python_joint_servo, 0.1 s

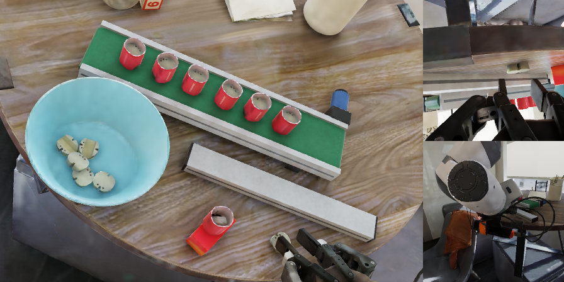R joints -13 7 -45 -128 79 116 -117, 471 -368 31, 81 29 -51, -26 96 12, 36. Camera 298 0 711, 40 -34 -85, -14 -94 31
arm.servo_j([-0.224, 0.121, -0.778, -2.227, 1.384, 2.016, -2.047])
arm.gripper.move(0.036)

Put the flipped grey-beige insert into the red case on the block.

arm.servo_j([-0.149, 0.002, -0.756, -2.248, 1.144, 2.235, -1.692])
arm.gripper.move(0.035)
